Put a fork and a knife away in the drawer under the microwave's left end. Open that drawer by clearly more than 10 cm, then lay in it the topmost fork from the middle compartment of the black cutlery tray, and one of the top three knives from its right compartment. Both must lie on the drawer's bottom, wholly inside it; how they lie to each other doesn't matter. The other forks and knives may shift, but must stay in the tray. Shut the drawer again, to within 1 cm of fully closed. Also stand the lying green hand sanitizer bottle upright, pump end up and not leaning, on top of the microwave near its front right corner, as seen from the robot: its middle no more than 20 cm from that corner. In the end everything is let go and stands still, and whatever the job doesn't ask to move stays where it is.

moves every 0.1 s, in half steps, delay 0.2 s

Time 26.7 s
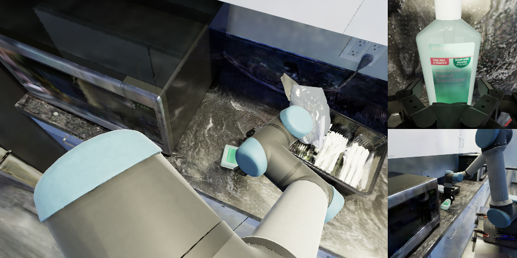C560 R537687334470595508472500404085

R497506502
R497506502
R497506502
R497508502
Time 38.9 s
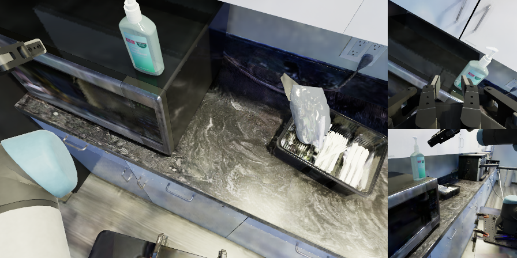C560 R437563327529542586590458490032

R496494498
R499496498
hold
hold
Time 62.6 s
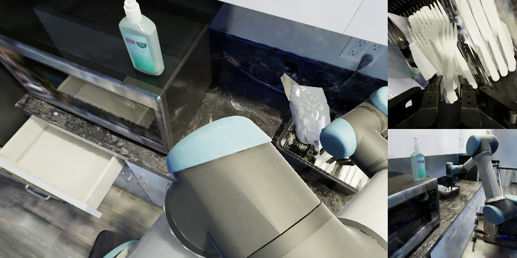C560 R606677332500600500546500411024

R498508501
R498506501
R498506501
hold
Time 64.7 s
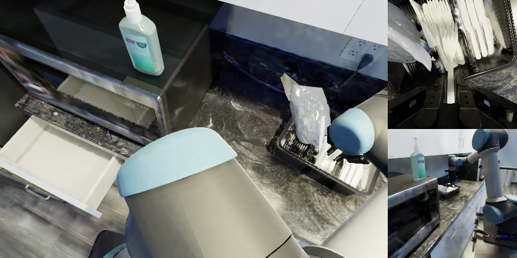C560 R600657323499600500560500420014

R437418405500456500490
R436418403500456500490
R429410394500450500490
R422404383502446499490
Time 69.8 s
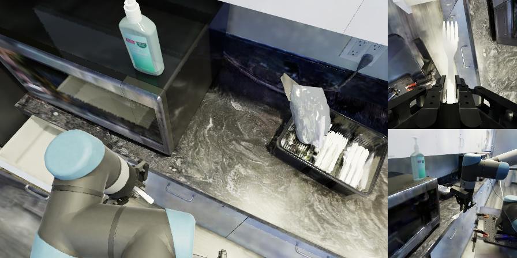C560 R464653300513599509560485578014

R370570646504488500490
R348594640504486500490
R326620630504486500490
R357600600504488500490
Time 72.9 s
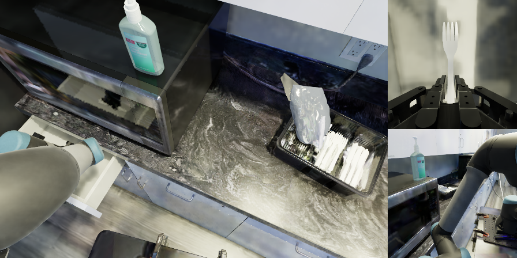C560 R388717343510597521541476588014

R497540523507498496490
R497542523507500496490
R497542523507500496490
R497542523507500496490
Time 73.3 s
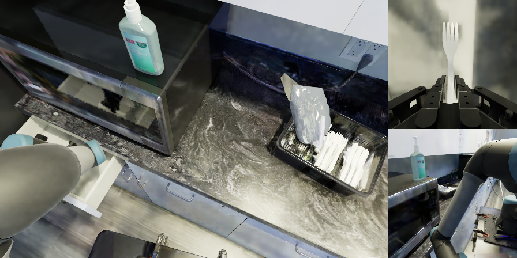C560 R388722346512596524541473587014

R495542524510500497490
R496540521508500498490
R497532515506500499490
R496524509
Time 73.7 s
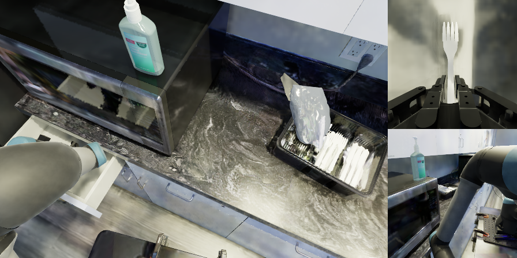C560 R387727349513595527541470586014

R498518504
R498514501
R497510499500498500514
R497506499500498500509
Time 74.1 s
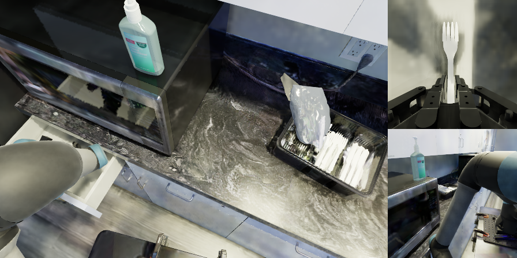C560 R387730350514595529541468586014

R497502499500498500509
R497502499500500500509
R498488497
R497474495
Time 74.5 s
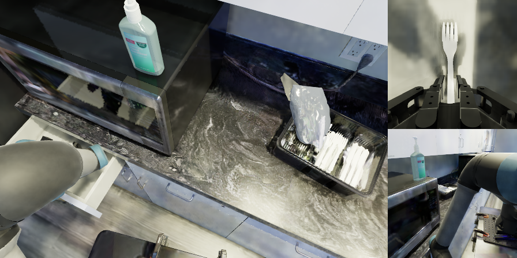C560 R387731350514595529540468586021

R499432475492500502500
R502394455483500507500
R514364436477502511500
R526346425473504513500
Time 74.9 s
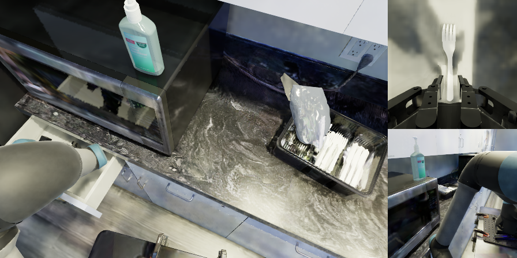C560 R387728349513595528540469586023

R526376438478504510500
R550384436483508510500
R574390432486514508500
R598392426491520508500
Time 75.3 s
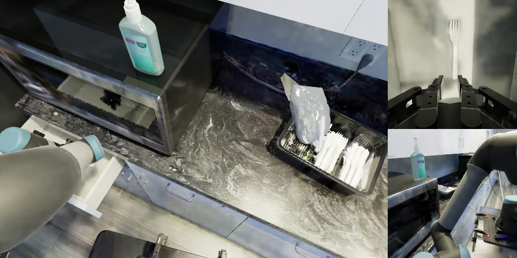C560 R389712342509598519542479588023

R619390421492524507500
R595416437494520506500
R602416436496522505500
R608416435496522505500
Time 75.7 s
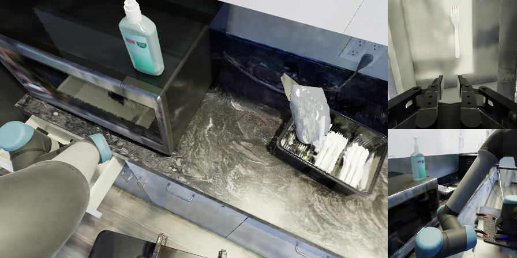C560 R399700334507599514549485586023

R620408428493524504500
R630402422494526506500
R603422438495522503500
R603422435496522505500
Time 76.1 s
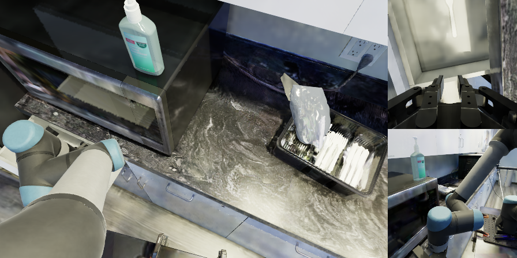C560 R412690327506599511557487581023

R607420433496522505500
R619412426494524506500
R629404420494526506500
R602424436495522503500
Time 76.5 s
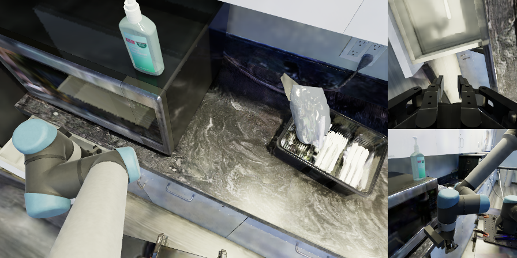C560 R425680319505599509564490576023

R603424435495522503500
R607420433495522503500
R617412427494524506500
R628406421494526506500
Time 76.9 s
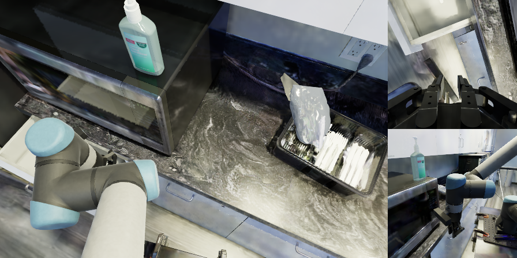C560 R438669311504600506572493569023

R632402416494528506500
R602426433496522505500
R601424432496522505500
R605422430496522505500
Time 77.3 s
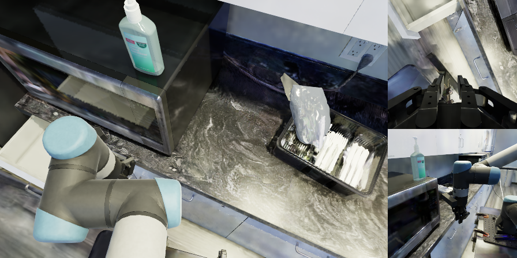C560 R453658303503600503579496562023

R615414423494524506500
R592430439496520505500
R564450455498514504500
R535470473498508501500
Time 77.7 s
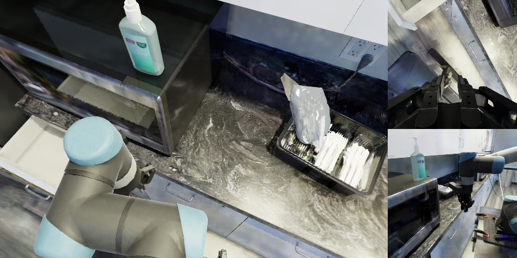C560 R466649295501600501584499554023

R517484485
R508492493
R504496495
R501498497
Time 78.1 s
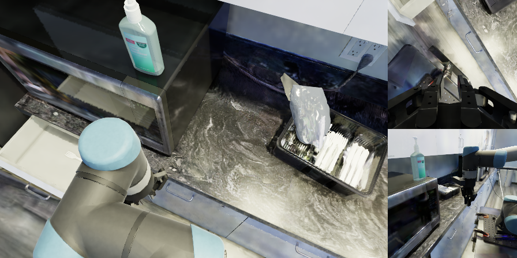C560 R472644291500600500586500550023

hold
hold
hold
hold
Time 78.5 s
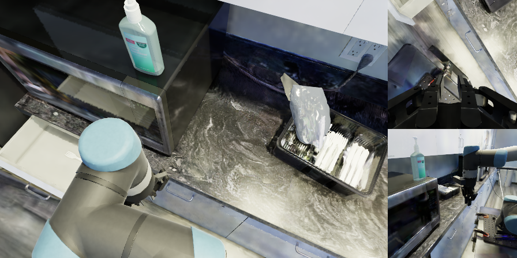C560 R472644291500600500587500550023

hold
R509498511500504500500
R536492537501512502500
R579486576504528502500
R639480618505544501500
R708480654508560502500
R681484628507552500500
R740492638508562502500
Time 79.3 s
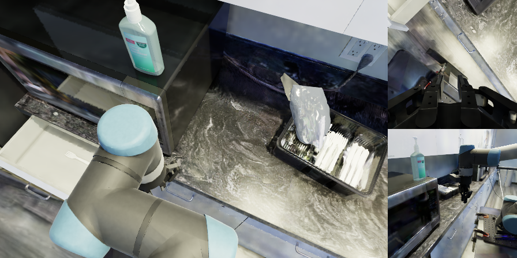C560 R480642299500600501591500541023

R686498597505548501500
R755510604507560500500
R701510575505546501500
R779526573507560500500
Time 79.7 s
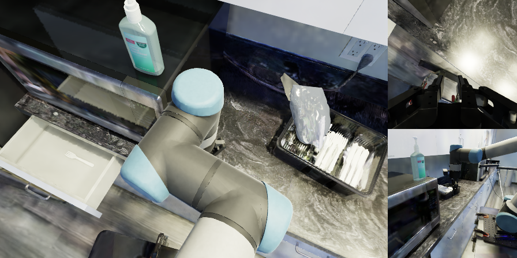C560 R505641315500600504598499519023

R721522549505546501500
R797542537507560500500
R733536522506546499500
R801556500508558498500
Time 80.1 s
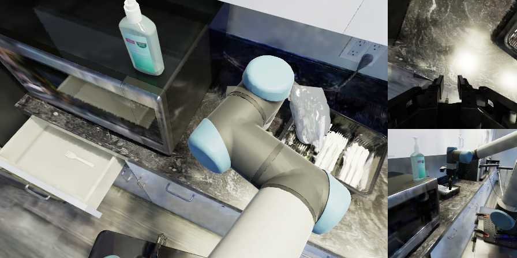C560 R534643324501600507600499497023

R732546492506544499500
R785566465506554499500
R719554467504542500500
R757570440506550499500
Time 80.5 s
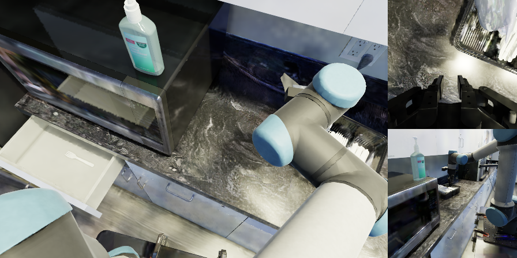C560 R565648325503600509597499476023

R693556450504538500500
R713566429506542499500
R702568421506540499500
R673562424504534500500
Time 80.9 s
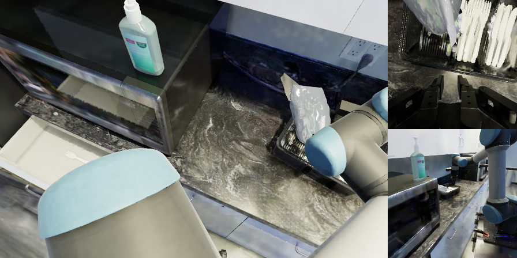C560 R593655320506599510591499458023

R626546442503524501500
R577530462503514501500
R542518478500508500500
R521510488
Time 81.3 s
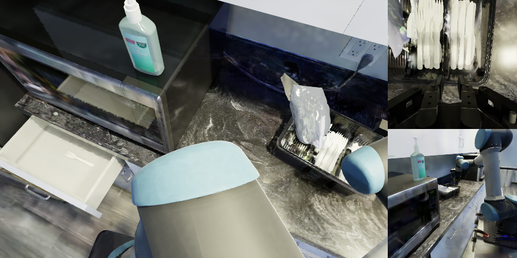C560 R614661312508599511584500445023

R510508494
R507506496
R503504498
R502504499
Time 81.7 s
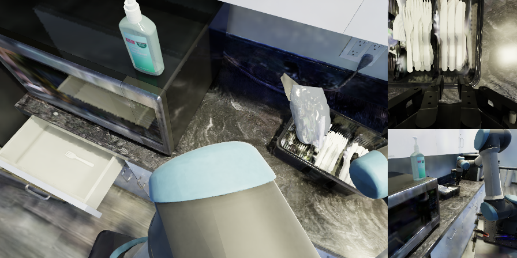C560 R617663310508599511583500444023

hold
hold
hold
hold
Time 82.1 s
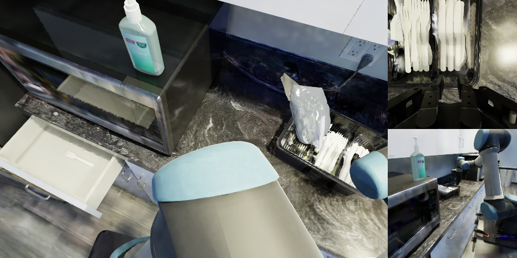C560 R618663310508599511582500443023

R509516511498500504500
R526554536487498510500
R541594559480498517500
R543606565475498517500
R533588553480498514500
R518560536486498508500
R508534521493498504500
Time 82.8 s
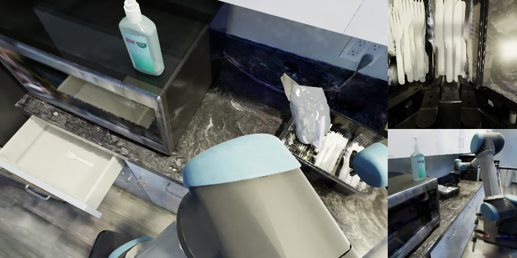C560 R622672315503600504583500444023

R502516511
R500508507
R498504504
hold
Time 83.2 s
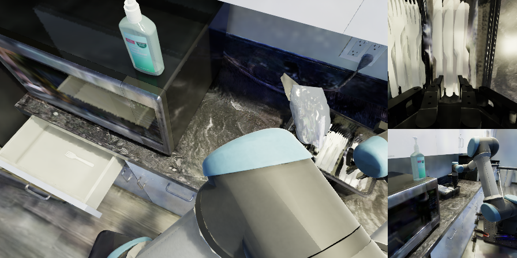C560 R624677318501600500583500444023

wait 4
R500504500
R500508500500502500500
R500510500
R498514501
R498512501
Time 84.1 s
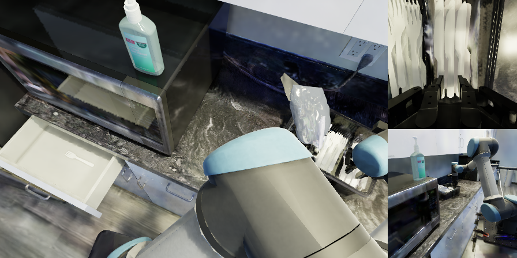C560 R624678319500600500583500444023

R497510499
R497508499
R499506498
R499506498
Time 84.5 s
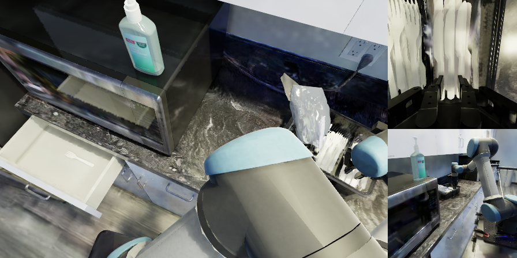C560 R624679319500600500583500444023

R500506500
R500506500
R500506500500502500506
R499506498501502502506
R497506499499502503513
R497508499499502503513
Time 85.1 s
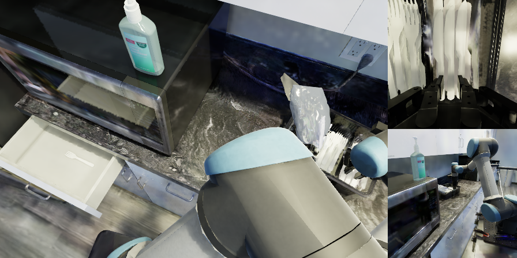C560 R624679319501600500583500444023

R499508498498500501514
R499506498498500501513
R499506498500500500507
R499504498500500500506
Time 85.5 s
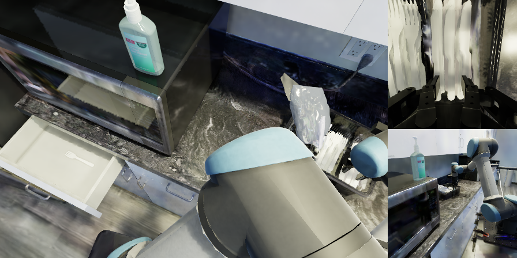C560 R624680319500600500582500443035

hold
hold
hold
hold
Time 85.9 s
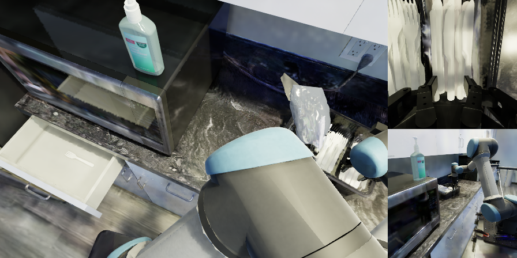C560 R624680319500600500582500443042

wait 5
R499492498
R499480498
R499480498
R499480498
R500484500
R503486501
R503488501
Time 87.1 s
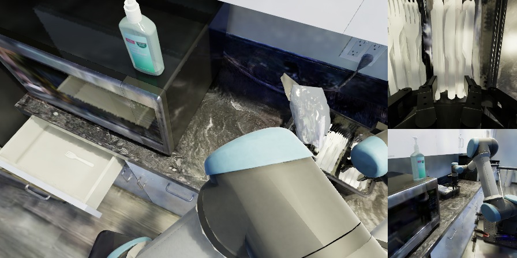C560 R623679319500600500582500443042

R503490501
R503494501
hold
hold
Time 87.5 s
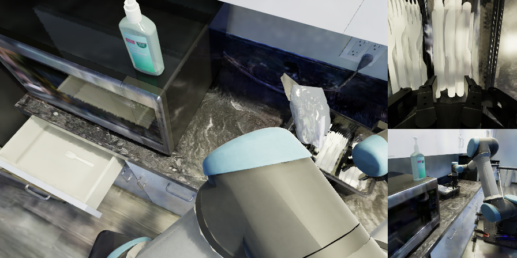C560 R623678319500600500582500443042

hold
hold
R500504500500500500476
R500506500500500500476
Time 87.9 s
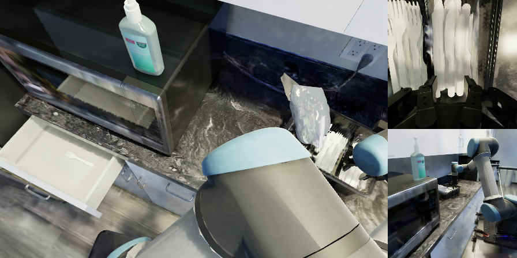C560 R624677319500600500582500443042

R500508500500500500476
R499510498
R499512498499500503489
R499516498
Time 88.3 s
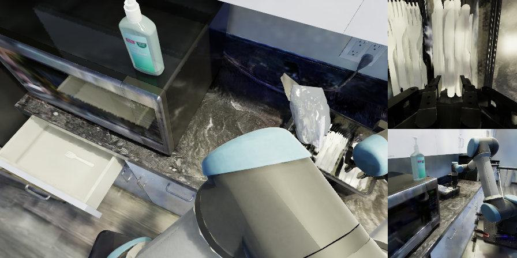C560 R624677319501600500582500443023

R498516497
R497516499
R497516499
R497514499
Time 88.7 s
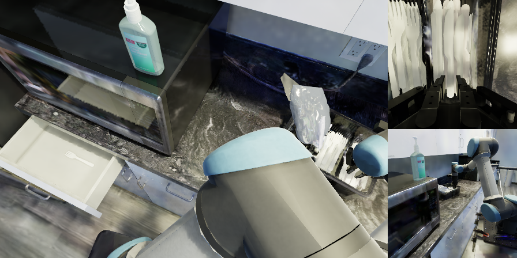C560 R624678319500600500582500443018

R497514499
R497512499
R497512499
R497510499
R497508499
